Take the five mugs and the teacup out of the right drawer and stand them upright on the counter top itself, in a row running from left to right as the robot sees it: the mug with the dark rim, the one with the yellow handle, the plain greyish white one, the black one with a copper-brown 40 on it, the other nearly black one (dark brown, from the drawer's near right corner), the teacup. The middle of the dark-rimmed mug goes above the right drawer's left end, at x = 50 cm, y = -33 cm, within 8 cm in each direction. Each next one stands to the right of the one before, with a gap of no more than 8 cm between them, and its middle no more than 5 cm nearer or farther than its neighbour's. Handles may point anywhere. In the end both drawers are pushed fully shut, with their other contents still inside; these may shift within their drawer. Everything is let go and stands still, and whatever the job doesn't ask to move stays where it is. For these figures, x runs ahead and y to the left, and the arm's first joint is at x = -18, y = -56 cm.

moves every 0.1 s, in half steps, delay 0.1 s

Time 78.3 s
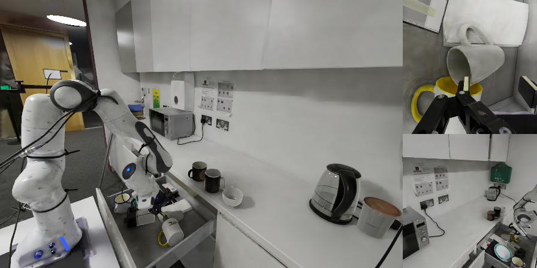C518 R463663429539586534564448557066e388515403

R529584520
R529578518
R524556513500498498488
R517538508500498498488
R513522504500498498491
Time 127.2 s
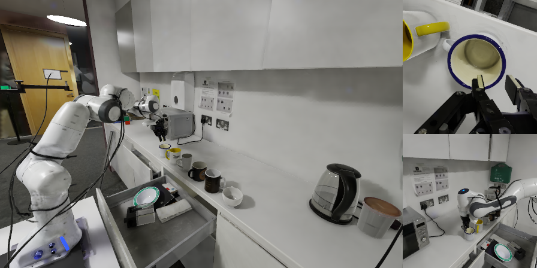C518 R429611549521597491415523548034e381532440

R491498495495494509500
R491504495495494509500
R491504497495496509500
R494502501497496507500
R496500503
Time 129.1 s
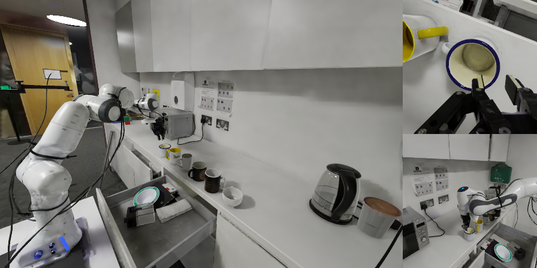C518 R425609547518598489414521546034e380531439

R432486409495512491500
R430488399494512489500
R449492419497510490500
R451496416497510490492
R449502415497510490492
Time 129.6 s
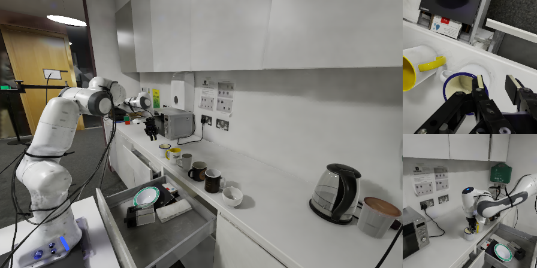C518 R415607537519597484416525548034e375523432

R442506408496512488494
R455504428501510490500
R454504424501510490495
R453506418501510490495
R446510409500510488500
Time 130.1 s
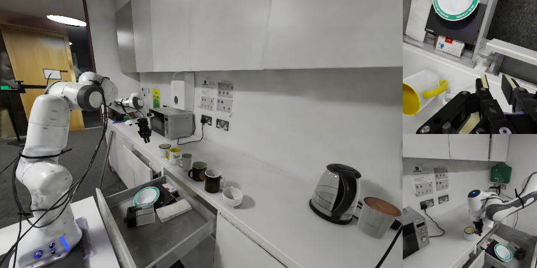C518 R406607526522595479419530550025e369517425

R439512404500510488500
R437512400500510488500
R439512400500512488500
R458510423502510490500
R460512423503510491491
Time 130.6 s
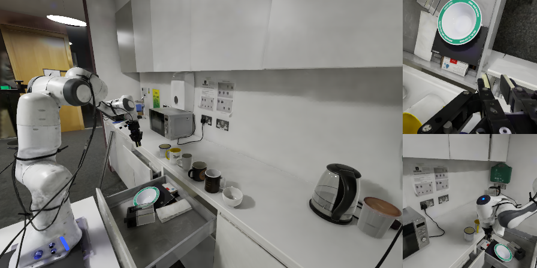C518 R396609513525593473422536552021e363512416

R460516419503510491491
R450520410502510490493
R461514429505508491500
R459516427505508491495
R458518421505510491495
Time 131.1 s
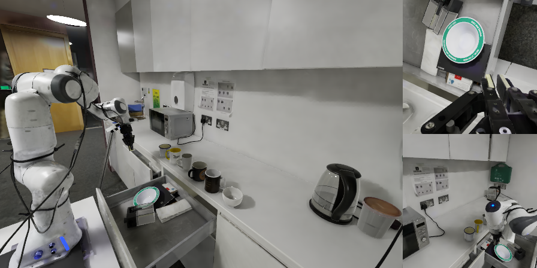C518 R387612500528591469426541553011e358509408

R453522412502512490500
R463518431505510491500
R463520429504508489495
R460522423504510489495
R455528414502510490500
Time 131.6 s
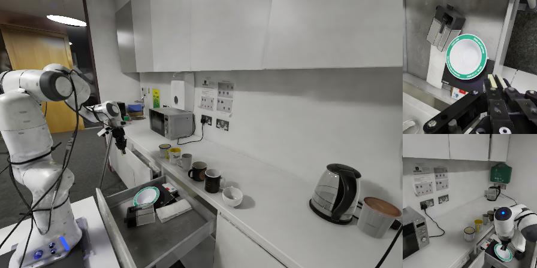C518 R379615489531589466430545555004e354507402

R452532408502510490500
R451534404502510490500
R453534404504512487500
R469524428507510491498
R471526429507508491498
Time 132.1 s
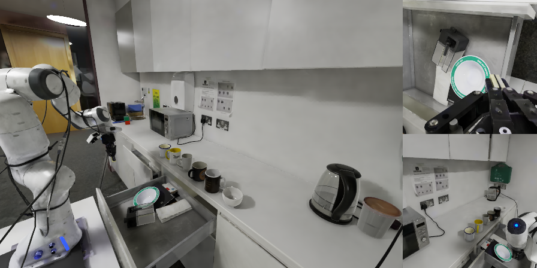C518 R370621475533586461435551556002e349506396

R471532427507510491498
R466540418504510489498
R461548415504510487498
R463552413504510487498
R465554414504510487498
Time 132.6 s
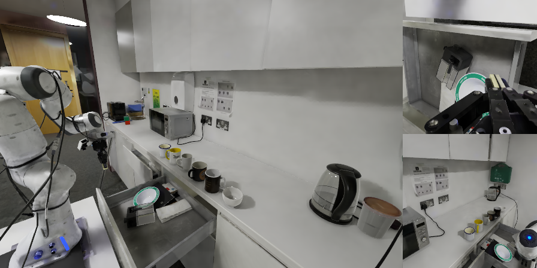C518 R362627462536583457439555557002e347506391

R478540436507508491498
R483544440507506493498
R485550440509506495498
R481562430507506495498
R483574430507506495498
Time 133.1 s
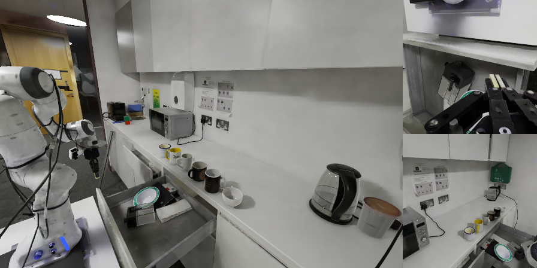C518 R357636452537581455443559557002e345506390

R488582433507504495498
R491582441508504497498
R495566454508504497498
R503560467506504497498
R509554478506502497498
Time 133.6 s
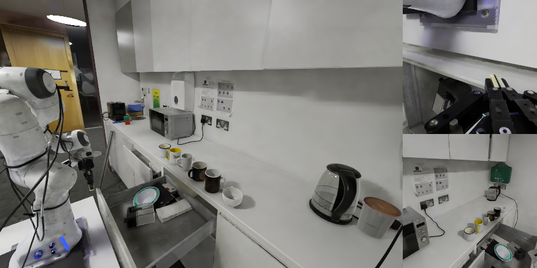C518 R353649442538581455444558559002e345506393

R514552484506502497498
R516548485506502497498
R518542487506504497498
R519536489506504497498
R519532491506504497498
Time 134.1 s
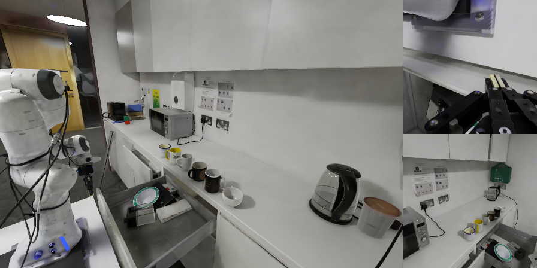C518 R353655440538581455444558559002e347507399

R517530491506502497498
R517530489506502497498
R517528489506502497498
R517522489506504497498
R517516489506504497498
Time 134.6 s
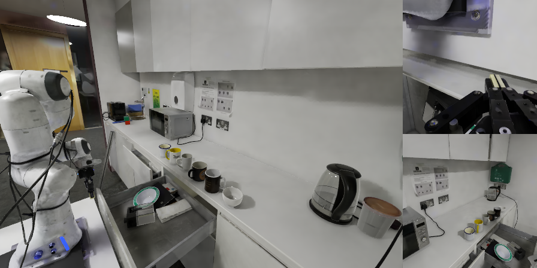C518 R354659440538581456444558559002e349508403

R515512492506504497498
R515510494506502497498
R515508494506502497498
R515508494506502497498
R515506492
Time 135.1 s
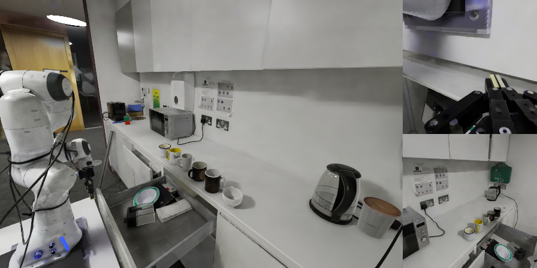C518 R354661439538581456444558559002e349508405

R511504494
R508500497
R504498499
R502496502
R502496502
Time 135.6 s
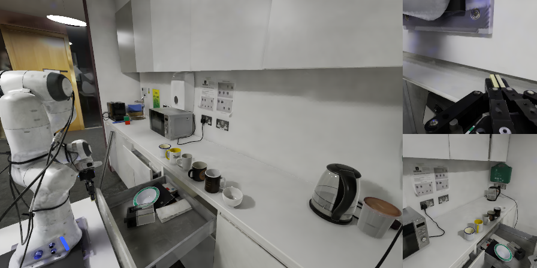C518 R356662438538582457445557561002e349508405

R502496502
hold
hold
hold
hold
R505500505
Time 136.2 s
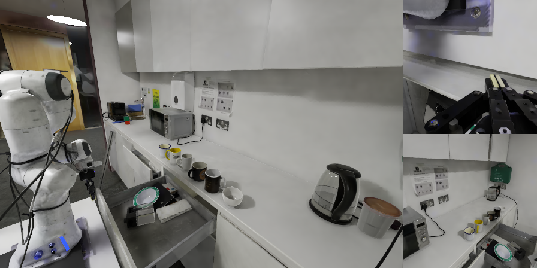C518 R356662438538582457445557561002e349508404

R512500512
R517500518
R519500521
R520500527
R521502529
R526502537
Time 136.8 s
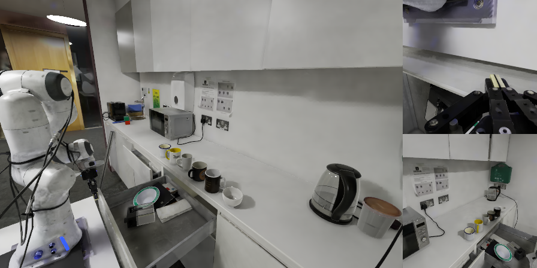C518 R359661440539582458446557561002e350508404

R532502542
R542504552
R551504559
R563506569507498505498
R572506578517498508498
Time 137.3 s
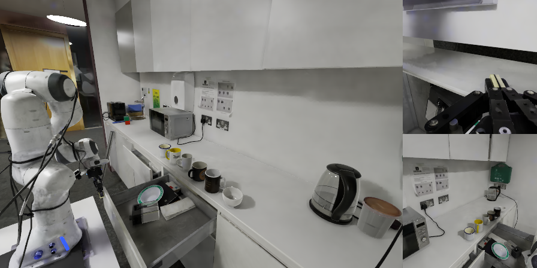C518 R366661445540582459446557562002e352508406

R565506573519496507498
R569504573523496507498
R571504572525494506498
R576502574527494506498
R580502575531494507498
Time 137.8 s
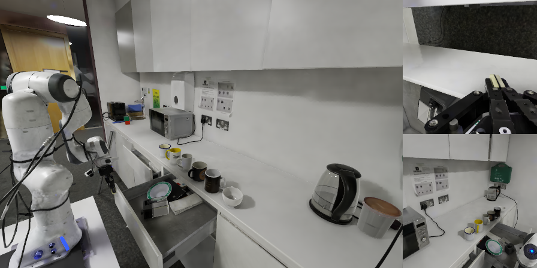C518 R377663457538588472443546568002e357508407

R582502577533494507498
R582504575533494505498
R582504573533496505498
R580508573533496505498
R580512575531498505498
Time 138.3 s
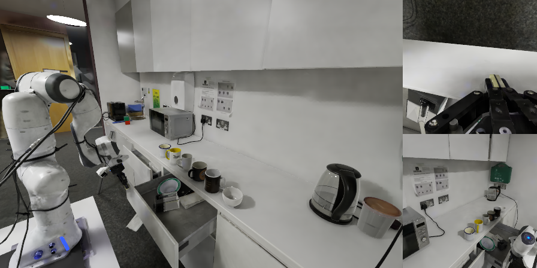C518 R390662468536593492438530572002e361508406

R582514579531498505498
R587516582531500505498
R592518585531500505498
R596518587529500504498
R598518589527500504498
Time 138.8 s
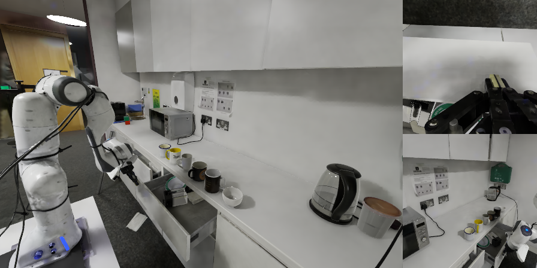C518 R404663479532593515433511574002e371511410

R598520589523500505498
R600522590517502504498
R600524590509502503498
R598524589
R598524587
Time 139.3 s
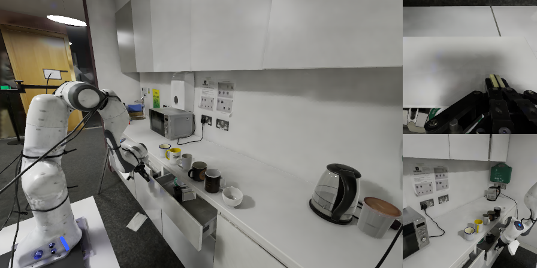C518 R418663491530592526433501574002e381516416

R596524585
R581526571
R575526566
R565526557
R549524547
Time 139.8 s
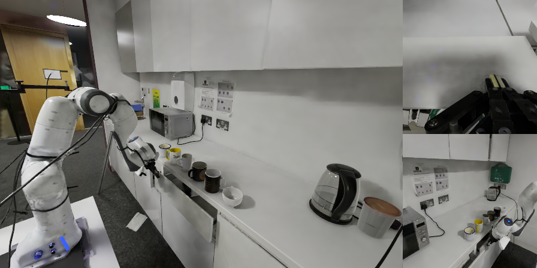C518 R431663503531591527434501575002e387521421

R543524542
R538522537
R534522535
R533522533
R529522530
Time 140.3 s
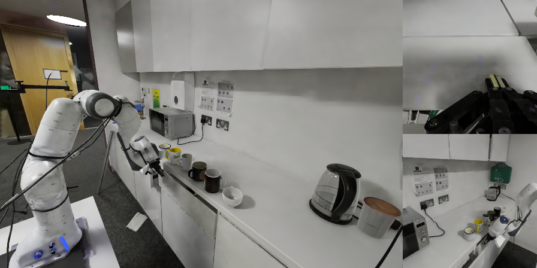C518 R437663507530591527433500574002e390524423

R526522528
R526522528
R524522527
R526522526
R526522528
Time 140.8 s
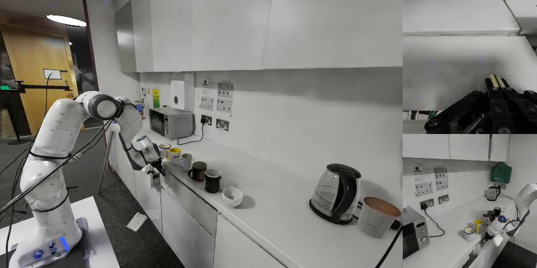C518 R439663509530591528433499574002e392525423

R526520526
R526518526
R528518526
R528516526
R528516526
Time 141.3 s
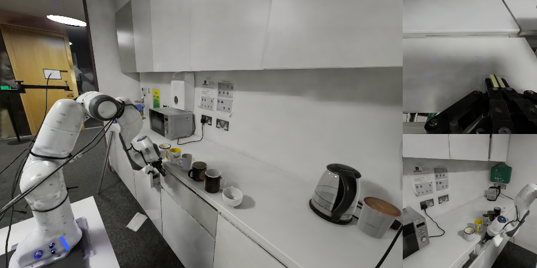C518 R439664510529592527433499574002e392525423

R528516526
R528516526
R528516526
R528516526
R505516507
R480516489
R466516477
R442514464
R424510453
R413504448
R407500459
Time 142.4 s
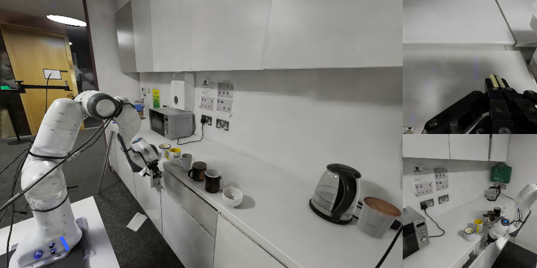C518 R431666505529592528432500573002e389524424

R403498472
R404498480
R414500505499506496498
R421502528497506494498
R430502543497504494498
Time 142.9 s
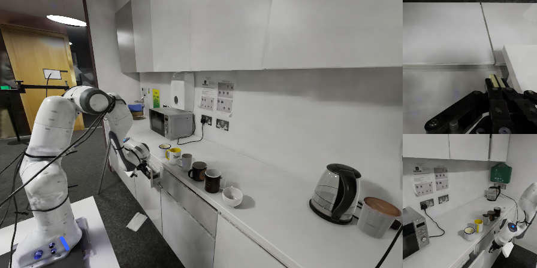C518 R413666503528592528432498573002e382520423

R449504536497504496498
R465506536
R481508537498506498498
R488508540498506498498
R488510540
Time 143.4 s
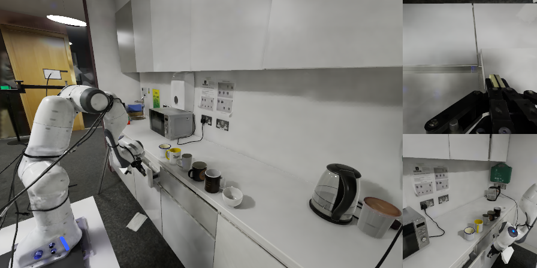C518 R404664510529591528433498574002e378520425

R487516536
R489520532
R490522530
R490524528
R490524528
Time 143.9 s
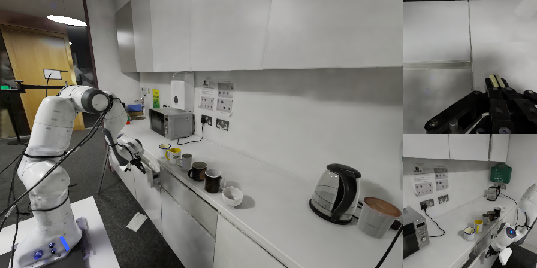C518 R402663514530591529433498575002e378520426

R490524528
R493524523
R496524517
R498524512
R498524510
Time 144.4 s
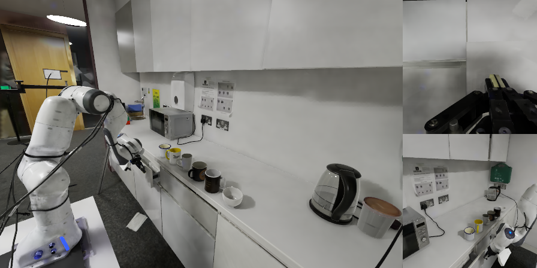C518 R401663517530591529433498575002e378521427

R497522509
R497522509
R497520509
R497514509
R499508504
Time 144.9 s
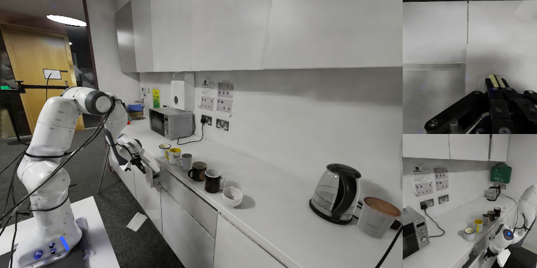C518 R401665518530592527433500575002e378522429

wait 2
R502496498
R502496498
R502496498
R502496498
R502496498
R502496498
R502496498
R502496498
R502496498
R502496498
R502496498
R501498496
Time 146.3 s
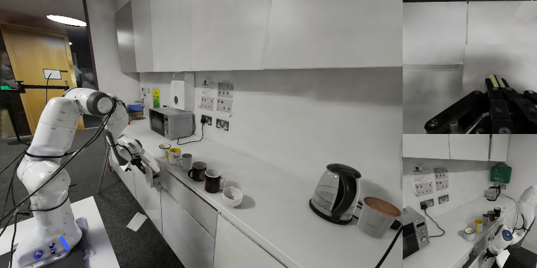C518 R401666519530592527433500575002e379523430

R499500496
R499500496
R499500496
R506500501
R513500508
R518500513
R523500521
R526502526
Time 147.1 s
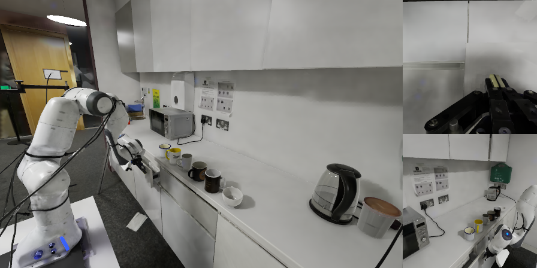C518 R402666519530592526433501575002e379523430

R529504530
R532508538
R541508546
R553508557
R562508564
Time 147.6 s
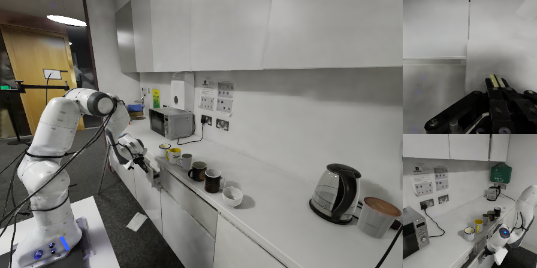C518 R405665521530592526433501574002e380524430

R565508567
R565508567
R553508557
R544510550
R537510547
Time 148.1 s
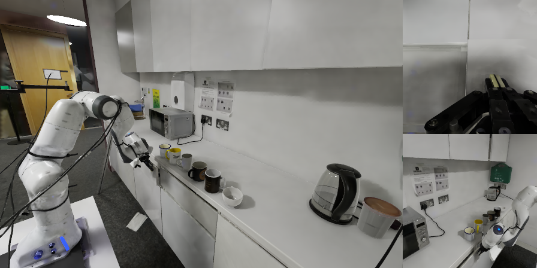C518 R412665527530592526433501574002e383527432

R533512544
R532512542
R526512539
R526512537
R526512537
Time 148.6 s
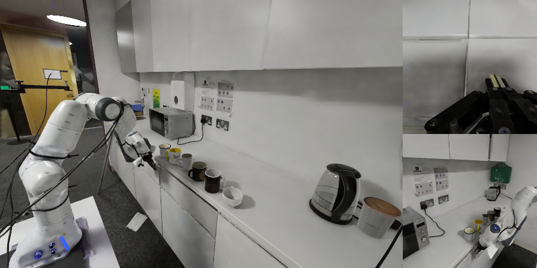C518 R417665531531592526433501574002e385529433

R523512535
R523512535
R526512537
R523512533
R523510533
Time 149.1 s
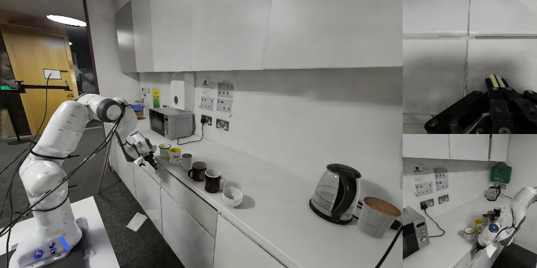C518 R418665532530592525433501574002e386530434

R523508533
R523508533
R523508533
R523508533
R523508533
R523508533
R523508533
R502496514504500499520
R481486497504500499520
R465476481504500499517
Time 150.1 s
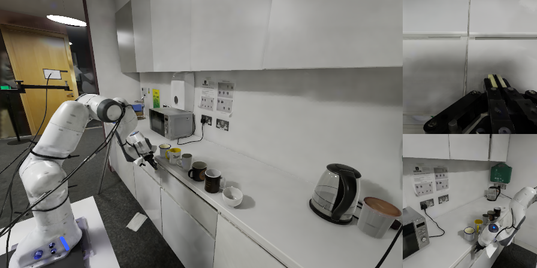C518 R418665532530592525433501574010e386529433

R439448457504500499530
R415422434504502499522
R410392424504502499540
R411372420504504499531
R428356426502504500540
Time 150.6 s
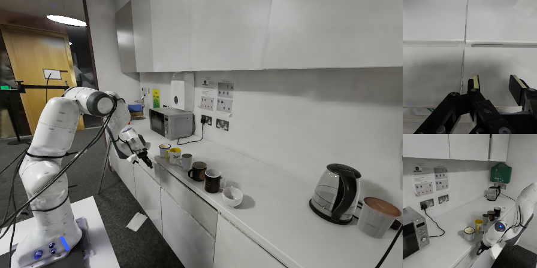C518 R407655526529592527432500574049e379521426

R447348429500502498534
R472388446499500496525
R488434459499500496515
R498476474500500498506
R502498488
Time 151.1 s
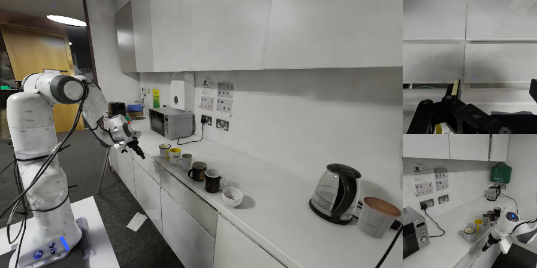C518 R398634518530591527433500574089e363509408

R504504497
R501502506
R499500508
R497500509
R497500509
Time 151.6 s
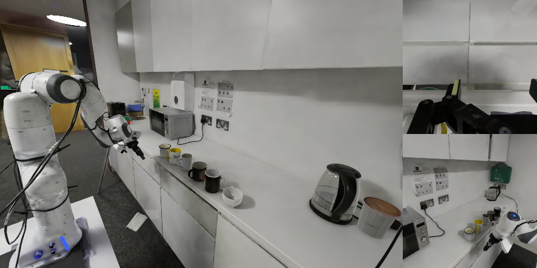C518 R399634515531592526433501574088e362509407

R499500508
R499500508
R501500506
R501500506
R501502506
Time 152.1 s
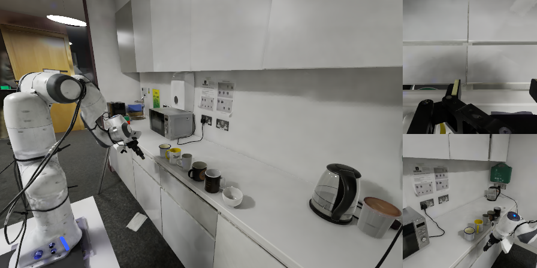C518 R399633516530592527433500574088e362509407

R501502504
hold
hold
hold
hold
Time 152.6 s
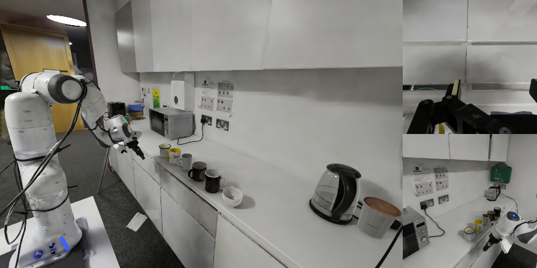C518 R399634516530592527433500574088e363509407

hold
hold
hold
hold
hold
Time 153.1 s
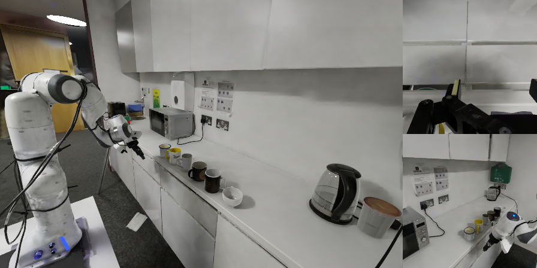C518 R399634516530592527433500574088e363509407

hold
hold
hold
hold
hold
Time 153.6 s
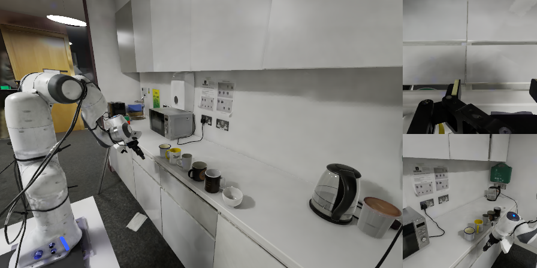C518 R399634516530592527433500574088e363509407

done
